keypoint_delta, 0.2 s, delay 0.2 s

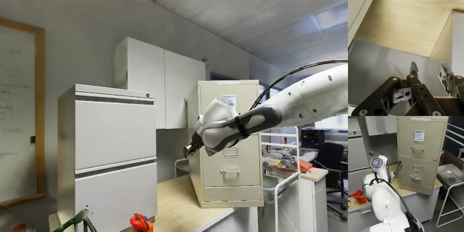R 67 168 840, -37 69 62, -73 20 -66, 35. Camera 531, 0 -3 100, 100 2 0

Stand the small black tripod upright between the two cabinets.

R455502462478509487487510466
